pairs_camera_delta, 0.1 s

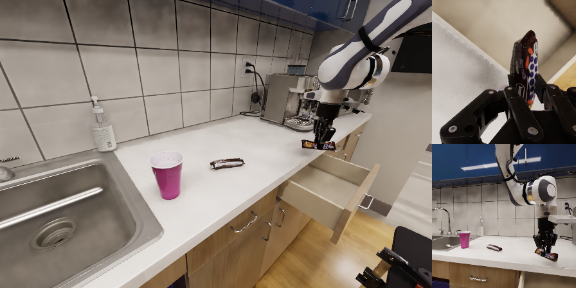R 406 3 688, -1 92 40, -15 39 -91, 30. Camera 541, 2 -91 -42

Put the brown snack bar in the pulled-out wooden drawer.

position x=+38 y=-2 z=-6 rotation rx=+1.1 ry=+1.8 rz=+0.9 grip=-30
